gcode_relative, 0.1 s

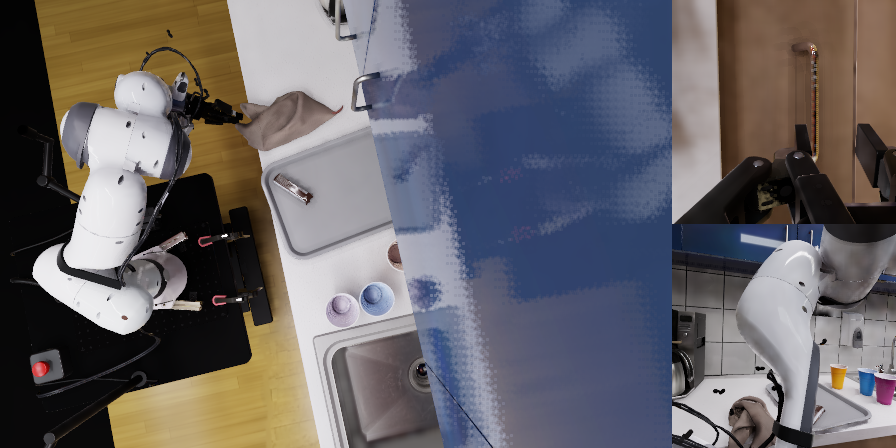R 305 446 102, 80 -28 -52, -55 1 -84, 33. Camera 515 -38 1362, 2 6 -100, 97 -23 0

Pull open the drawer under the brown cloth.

G91 G1 X7.4 Y-2.8 Z-4.2 A0.1 B0.2 C0.0 S34.4
